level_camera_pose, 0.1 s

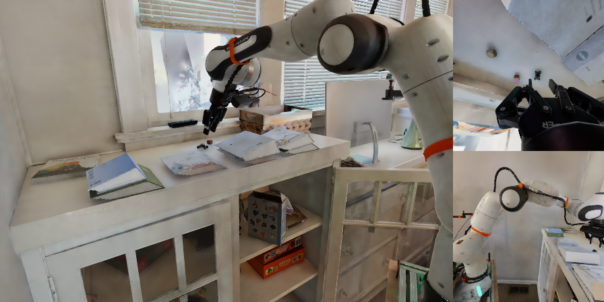R -72 199 1001, -34 92 18, -45 1 -89, 49. Camera 277, -1 27 96, 100 3 0
R482550500466592518455501411049

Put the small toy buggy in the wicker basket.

R482550500466592518455501411050
